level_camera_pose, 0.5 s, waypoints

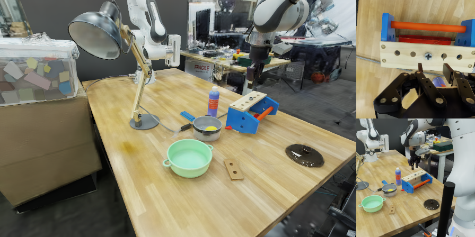R 334 257 749, 1 100 0, -66 1 -75, 44. Camera 449, 0 50 87, 100 0 0
R584564437501600500434501425044

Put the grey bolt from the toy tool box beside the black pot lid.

R585579436501600500434500425044
